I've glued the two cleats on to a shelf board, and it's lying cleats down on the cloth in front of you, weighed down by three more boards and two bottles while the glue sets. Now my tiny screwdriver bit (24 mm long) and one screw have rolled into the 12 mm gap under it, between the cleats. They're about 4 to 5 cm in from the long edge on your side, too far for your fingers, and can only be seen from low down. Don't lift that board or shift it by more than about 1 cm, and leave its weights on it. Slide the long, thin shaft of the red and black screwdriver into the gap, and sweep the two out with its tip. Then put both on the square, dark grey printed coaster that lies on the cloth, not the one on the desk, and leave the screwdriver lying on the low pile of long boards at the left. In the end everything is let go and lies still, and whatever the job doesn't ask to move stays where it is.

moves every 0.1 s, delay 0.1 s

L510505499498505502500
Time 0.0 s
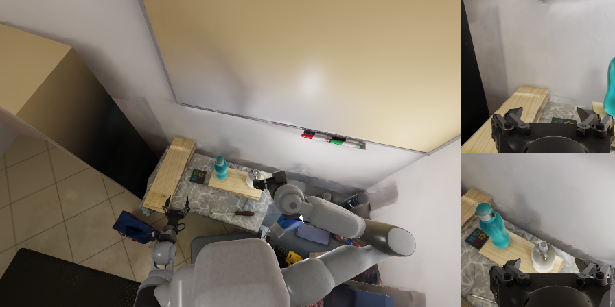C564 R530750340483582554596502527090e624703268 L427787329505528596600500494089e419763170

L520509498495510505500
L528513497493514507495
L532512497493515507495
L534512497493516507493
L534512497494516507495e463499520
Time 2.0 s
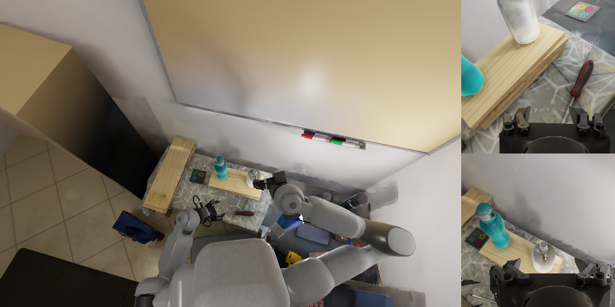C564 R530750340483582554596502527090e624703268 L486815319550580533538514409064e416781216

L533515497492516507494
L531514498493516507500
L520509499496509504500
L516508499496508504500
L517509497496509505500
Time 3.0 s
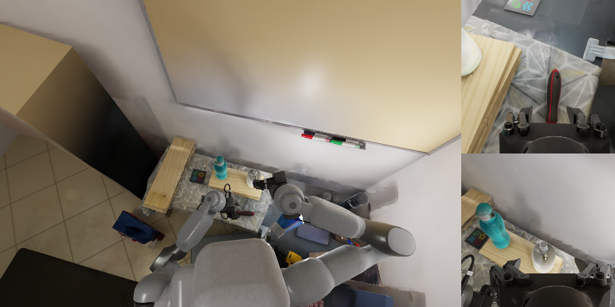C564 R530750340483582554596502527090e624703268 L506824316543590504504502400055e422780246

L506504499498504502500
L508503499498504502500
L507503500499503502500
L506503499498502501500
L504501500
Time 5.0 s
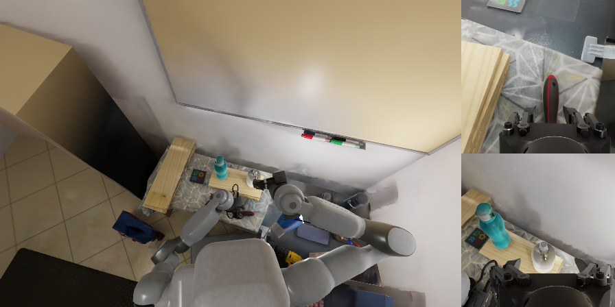C564 R530750340483582554596502527090e624703268 L511832315541591499499499400045e423778252

L503508498e496499502
L502508498e495498503
L499505499500501501460
L497503500500500501460
L498501501501500500465
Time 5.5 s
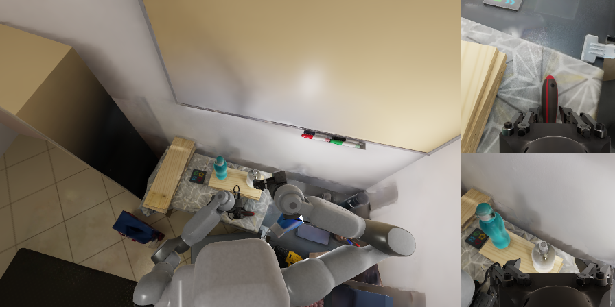C564 R530750340483582554596502527090e624703268 L513834314541591498498499400025e423778253

L498501501501500500476
L498501500500500500476
L498501500500500500476
L498501500
hold
hold
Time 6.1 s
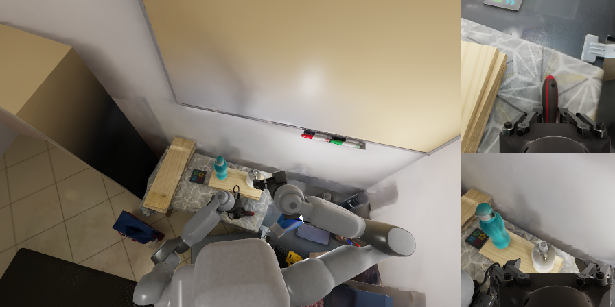C564 R530750340483582554596502527090e624703268 L513834314541591498498499400025e421777253

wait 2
L495492500500501500490
L490483501500502500490
L480479505501507500490
L473479508501512499490
L478487507501509500490
L478493507501510500490e472482519
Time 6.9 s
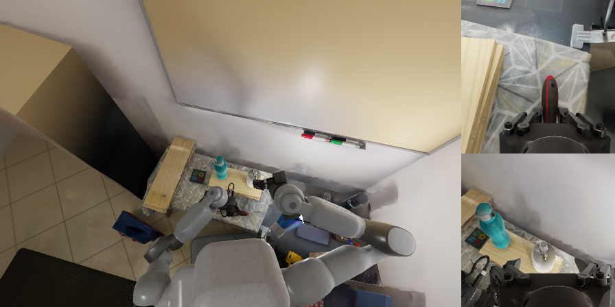C564 R530750340483582554596502527090e624703268 L501828315540591492483499401025e412773257

L473496504500516499490e466477522
L472499509501511501490
L476499506501510501490
L474499503500515500490e476478516
L476499506500511500490e475475519
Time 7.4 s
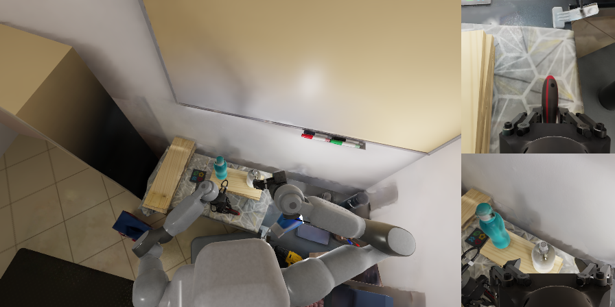C564 R530750340483582554596502527090e624703268 L488828317538591483461499408025e401765264

L474499508501511501490
L471500504500515500490
L475500506500510501490e483479513
L476499506500510501490e482475516
L470499505500515501490
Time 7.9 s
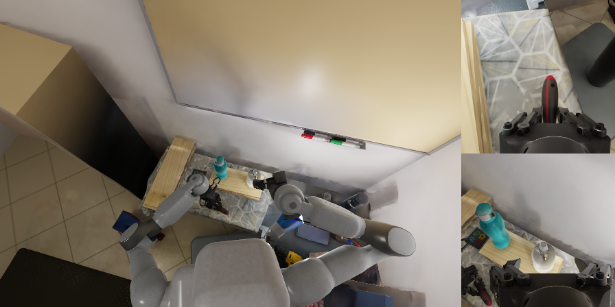C564 R530750340483582554596502527090e624703268 L475828319533591475442499419025e392755270

L475500506500510501490
L476500505500511500490e488479511
L472499504500516499490e486474514
L472499508501510501490
L475500506500510501490
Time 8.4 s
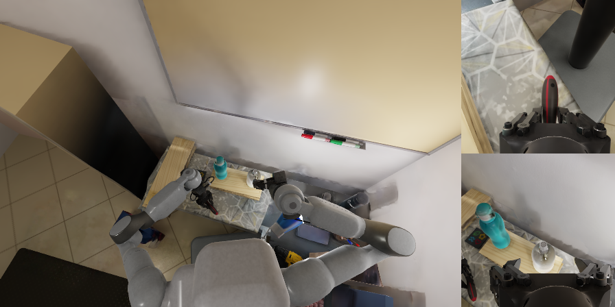C564 R530750340483582554596502527090e624703268 L462829322528591470428500431025e386746275

L472500503500515500490e492479511
L476499505500510501490e491475512
L475499506500509502490
L478500504500512500490
L477500505500511500490
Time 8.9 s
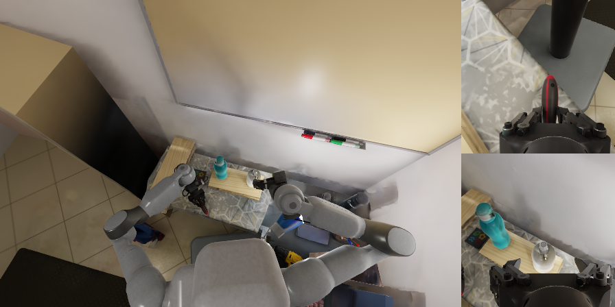C564 R530750340483582554596502527090e624703268 L448829323520591464413499450025e383737279

L487499504500505500490e495479510
L491503503500503500490e496477512
L488505504501505501490
L489506502500505501490
L493504502500503501490
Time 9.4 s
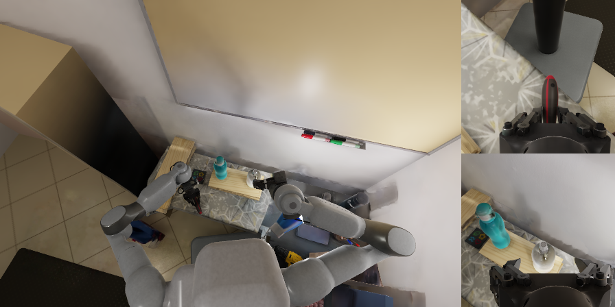C564 R530750340483582554596502527090e624703268 L443831324517591463410499457025e382731282

L496504503e501483511
L499505502500502500490e502481513
L496505503
L498506501
L500505502
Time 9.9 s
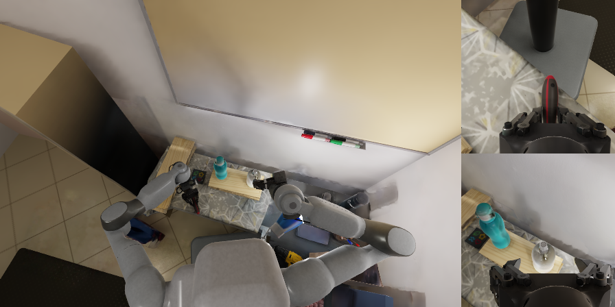C564 R530750340483582554596502527090e624703268 L441834325516591463409499458025e383728284

L501503500e502491507
L503501500e502490507
hold
hold
hold
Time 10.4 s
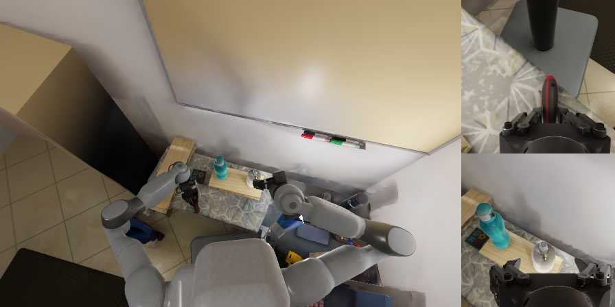C564 R530750340483582554596502527090e624703268 L441835325516591463409499458025e383726285

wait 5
L501500499500501500520
L501500499500501500520
L501500499500501500518
L502499501500501500506
L502499501
hold
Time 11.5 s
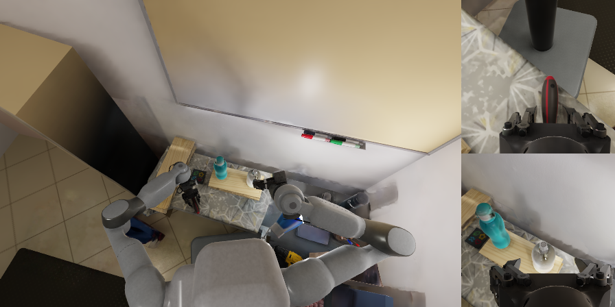C564 R530750340483582554596502527090e624703268 L441835325516591462409499459043e383726286

hold
L499488500
L499477499
L501468497501496498500
L505463495501493495500e480474490
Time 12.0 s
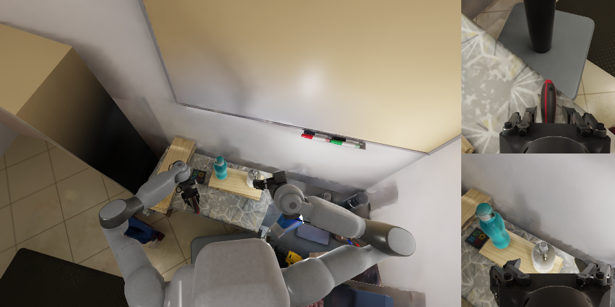C564 R530750340483582554596502527090e624703268 L441828324517591462410499457043e380723284

L507476492501489492505e479480485
L509491491501486491505
L508502486499484491507
L511503487499484490505
L512502489500483489506
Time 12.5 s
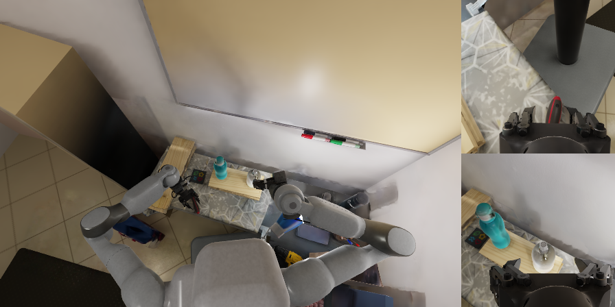C564 R530750340483582554596502527090e624703268 L446822320543586472427515434051e369719273

L511502488500483490500
L511501488499484490506
L512501488499484489500
L510502488500483490506
L509502487500484490500
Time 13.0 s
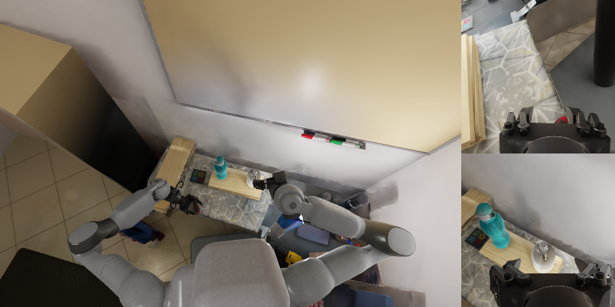C564 R530750340483582554596502527090e624703268 L451823315564576488454526415058e362720259

L512501488500484490506
L511502488499483490500
L511501487499484490506
L510502487499484490500
L511502488500484490506e495506473
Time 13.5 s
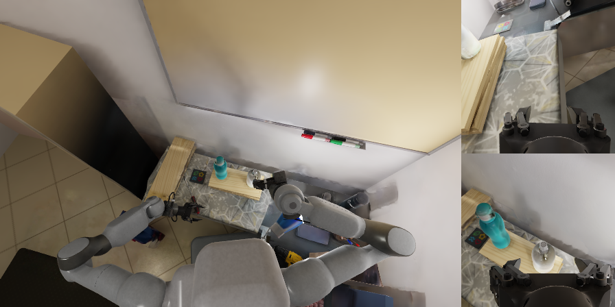C564 R530750340483582554596502527090e624703268 L456823311577564507483531406065e357721247

L510503487500484490500e496506474
L510502487499484489506
L510501487499484489500
L510502487499484490506
L511503484499484490500
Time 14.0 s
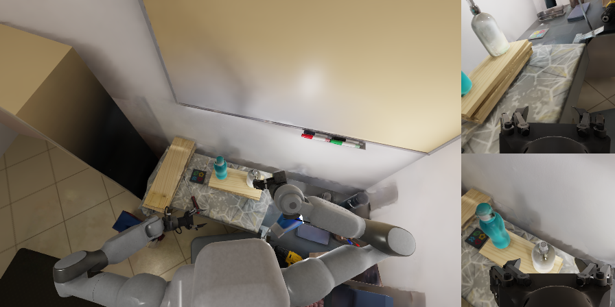C564 R530750340483582554596502527090e624703268 L461823307582549531517531406072e356724237

L511503485499484490506
L511503484499484490500
L511503485499484490505
L513503485499484489500
L513503486499484489506
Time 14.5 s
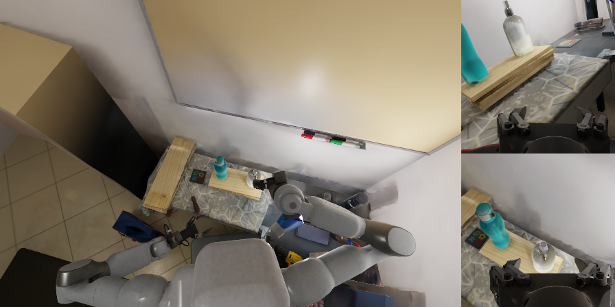C564 R530750340483582554596502527090e624703268 L465824302576534556549525417079e357729232

L512504485499485489505
L512506485499485489506
L511509487499484490500e515530486
L512516488499484490505e521537485
L511521491500484489500
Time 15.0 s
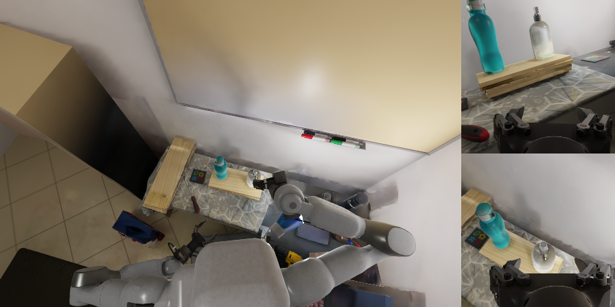C564 R530750340483582554596502527090e624703268 L470826297562521576575512435086e364742228

L509526495500487491500
L507528496500490494500
L504523499501492496500
L504520499501494496500
L501512500500496498500e513512489
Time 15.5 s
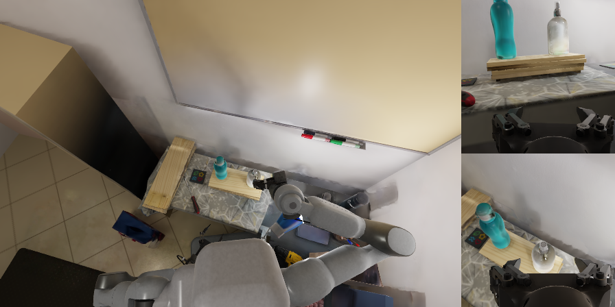C564 R530750340483582554596502527090e624703268 L474837295550513586586502450088e376758224

L500510500500497499500e510509489
L500510500500497499500
L502510500500497499500
L501508500501498499500
L502508500501498498500
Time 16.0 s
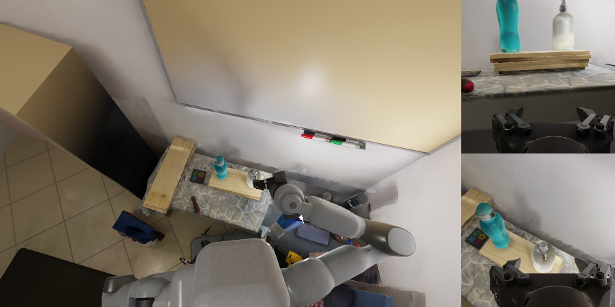C564 R530750340483582554596502527090e624703268 L475841295546511588588500453088e381763221

L501509501500497499500
L501508500e510507490
L500504500e506504490
L498503500
hold
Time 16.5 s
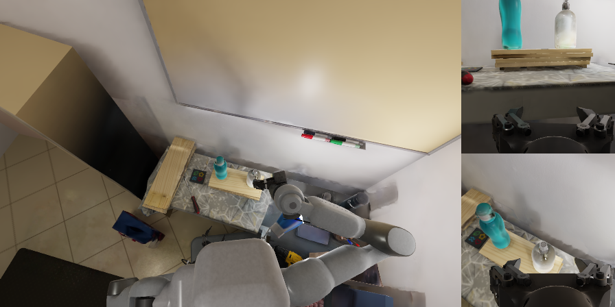C564 R530750340483582554596502527090e624703268 L475843295545511589589500455088e383764219

hold
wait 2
L494492502498499500500
L487484504495497501500
L477470507492496503494
L473459510490496503494
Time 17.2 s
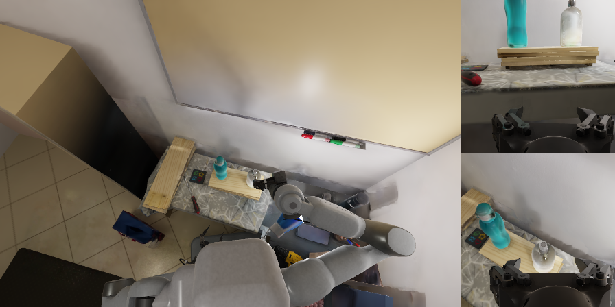C564 R530750340483582554596502527090e624703268 L470839296541519589591500459087e377759218

L471454514489493503490e465458492
L473455515488492502493e471461492
L480466513487489500491
L482476515488487500494
L490485516489486499492
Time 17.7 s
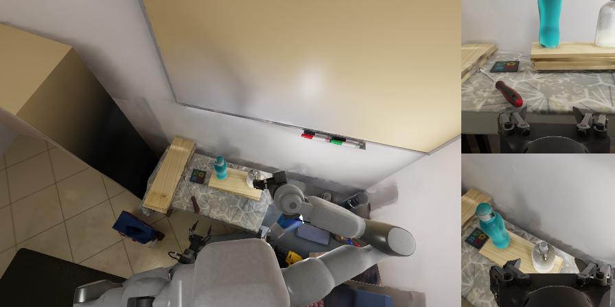C564 R530750340483582554596502527090e624703268 L454824303521544587598496478073e366746217

L490491517490486499495
L494496516490486498493
L493497516490485499495
L493497516490485499493
L494497516490485498495
